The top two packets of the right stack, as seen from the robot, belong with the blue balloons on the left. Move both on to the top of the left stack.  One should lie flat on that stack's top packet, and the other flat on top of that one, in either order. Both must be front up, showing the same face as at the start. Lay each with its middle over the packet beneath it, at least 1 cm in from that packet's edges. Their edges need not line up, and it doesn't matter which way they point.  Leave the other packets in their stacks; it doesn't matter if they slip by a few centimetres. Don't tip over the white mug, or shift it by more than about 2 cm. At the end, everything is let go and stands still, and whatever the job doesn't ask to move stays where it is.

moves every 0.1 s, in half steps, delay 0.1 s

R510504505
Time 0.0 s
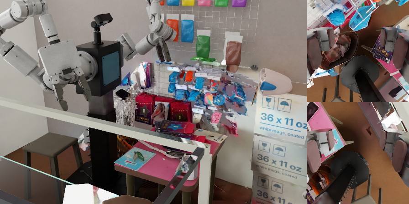C520 R416621575527596489414519453101e314542618 L524622810528595490533480408102e510556753

R522502507502496499500
R543512519504492499500
R563520528506490498500
R585528542508486497500e541458447
R605536550509484497500e557448435
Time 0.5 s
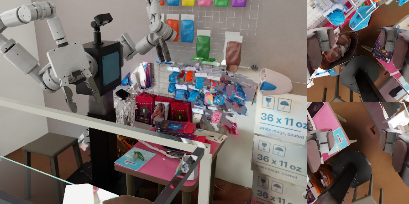C520 R430626581529595494418522447101e322534612 L524622810528595490533480408102e510556753

R608540553510482499500
R606540551511482500500
R606542551511482500500
R606544553510482499500
R607544551510482499500e617462428
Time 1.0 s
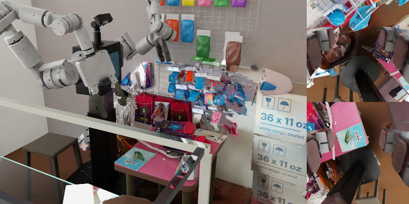C520 R460638596531595509428529437101e346521596 L524622810528595490533480408102e510556753

R607544551510482499500e625472428
R608546553510482499500
R605546550511482500500
R607548549511484500500
R609550548510484499500
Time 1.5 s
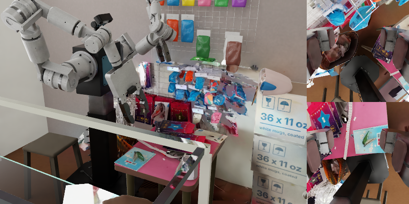C520 R486649610529593522439536430101e377516581 L524622810528595490533480408102e510556753

R607550549510482499500
R607552549510482499500
R608554546510484499500
R606558547510484499500
R606560547508484497500
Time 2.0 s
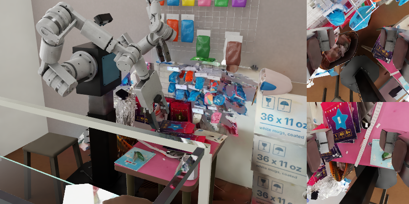C520 R515663625526590536451544425101e413525572 L524622810528595490533480408102e510556753

R605562545508484499500
R605566545510482499500e621594495
R603570544509482497500
R595574540509484497500
R591578540510484499500
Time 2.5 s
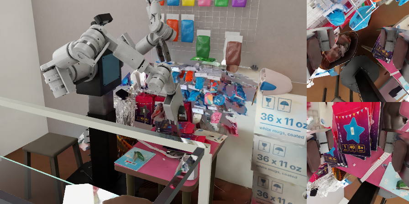C520 R545682639521585549467553422101e447550571 L524622810528595490533480408102e510556753

R570572528506488500500
R549564519504490499500
R533544509503492497500
R520530501
R511512496
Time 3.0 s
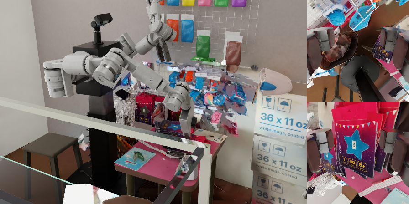C520 R555696645517582554473557422101e462570575 L524622810528595490533480408102e510556753

R507500495
R506498494
R506498494
R506496494
R506496494
R503498497
hold
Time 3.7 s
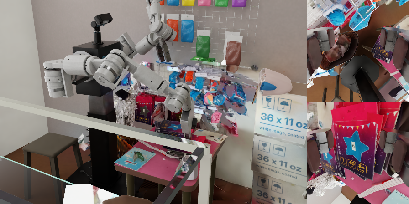C520 R556696644517582554473557422101e463572576 L524622810528595490533480408102e510556753

hold
R501508497502498499500
R501514497504496501500
R501522502506498500500
R500530506
R497518510504498499500
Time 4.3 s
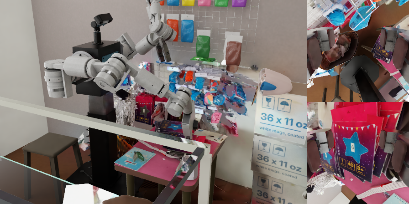C520 R557699645517581557476559423101e464576575 L524622810528595490533480408102e510556753

R497508510506496498500
R495504510
R491502512
R493500509
hold
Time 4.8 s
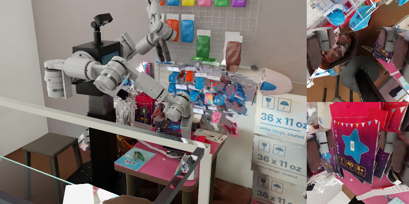C520 R555702647516579559477561424101e464578574 L524622810528595490533480408102e510556753

hold
hold
R499502504
R499506509
R498504518
R496502525
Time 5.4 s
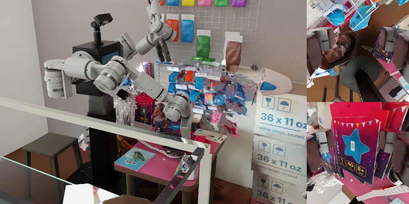C520 R555703648517579559477561424101e464578574 L524622810528595490533480408102e510556753

R496500529
R497498533
R497498527
R497500520
R498500511
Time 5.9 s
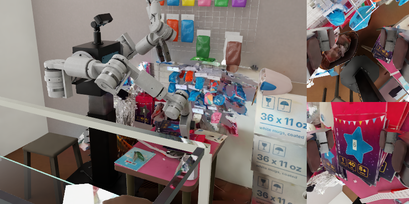C520 R555703656517579559478561424101e464577576 L524622810528595490533480408102e510556753

R499500503
hold
hold
R499500509
R497500516
R497500529
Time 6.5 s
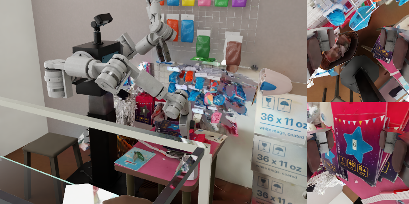C520 R554703657517579559478561424101e465576577 L524622810528595490533480408102e510556753

R496500542
R494498560
R492498573
R490500580
R490500584
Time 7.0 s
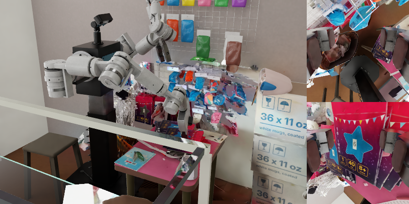C520 R553703674517579559477561424101e467575584 L524622810528595490533480408102e510556753

R491500582
R492502577
R491502565
R493500551
R495500534
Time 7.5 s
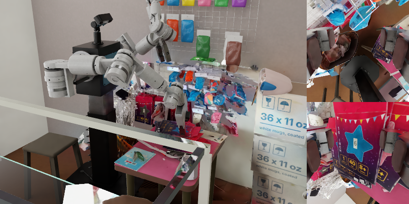C520 R551703692517579559477561424101e469574592 L524622810528595490533480408102e510556753

R497500520
R499500509
hold
hold
hold
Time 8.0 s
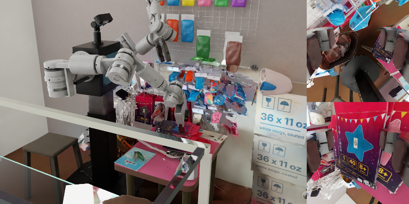C520 R551703695517579559478561424101e470574595 L524622810528595490533480408102e510556753

R501500508
R501502515500502500500
R502502523500504500500
R502502529
R499500532500504500500
R500500534
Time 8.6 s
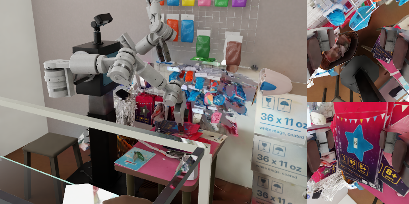C520 R551703700518579559476561425101e471574598 L524622810528595490533480408102e510556753

R499502526
R500502519500502500500
R501500508
hold
hold
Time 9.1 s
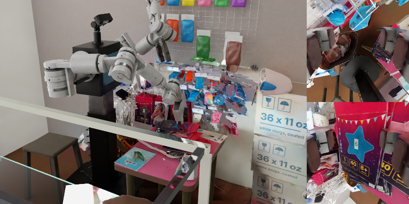C520 R552703705520579558474562426101e471573601 L524622810528595490533480408102e510556753

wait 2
R499500492
R500500483
R501500491
R503502501500504500500
R502504512
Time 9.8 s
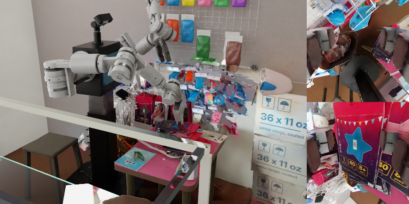C520 R552703704520579558473562426101e471573601 L524622810528595490533480408102e510556753

R501502521500504500500
R500502519
R499500515
R501500508
hold
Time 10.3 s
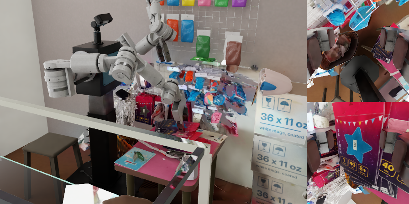C520 R552704708521579558472562426101e471573603 L524622810528595490533480408102e510556753

hold
hold
hold
R500500506500502500500
R500500513
R500502519500502500500
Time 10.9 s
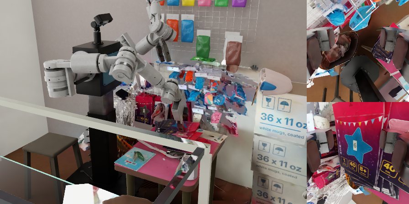C520 R552704709522579558471562427101e471573604 L524622810528595490533480408102e510556753

R502502525500504500500
R501502525
R501502525500504500500
R500502519
R500502513
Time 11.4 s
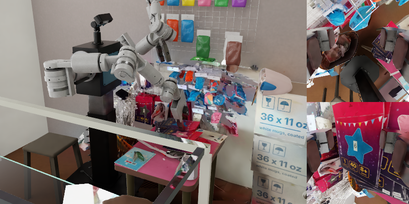C520 R553704715524579557469562428101e472573608 L524622810528595490533480408102e510556753

R500500506
hold
hold
hold
R497494491
R494488483
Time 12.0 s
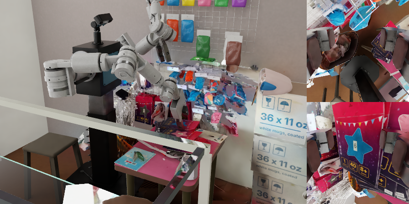C520 R552704716524579557469562428101e471572607 L524622810528595490533480408102e510556753

R491480457
R487476434500498500500
R488482419500494500500
R487490411500494500500
R495502427500496500500
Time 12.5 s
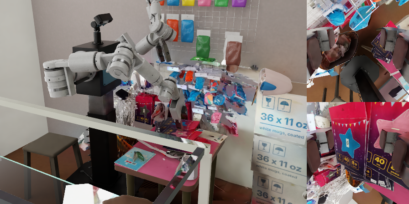C520 R549700701522579558470562427101e469568598 L524622810528595490533480408102e510556753

R503508450500496500500
R504508469500496500500
R502508482
R503504490
hold
